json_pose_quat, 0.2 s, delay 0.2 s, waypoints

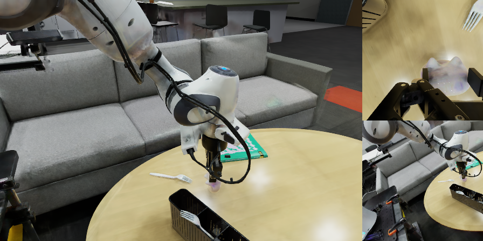R 723 75 94, 3 9 -100, 37 93 10, 58. Camera 391 -423 601, 37 80 -48, 91 -42 0
{"arm": {"position": [0.723, 0.075, 0.094], "rotation": [0.004, 0.187, 0.981, 0.049], "gripper": 0.058}}

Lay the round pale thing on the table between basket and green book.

{"arm": {"position": [0.729, 0.079, 0.089], "rotation": [0.003, 0.201, 0.979, 0.044], "gripper": 0.047}}
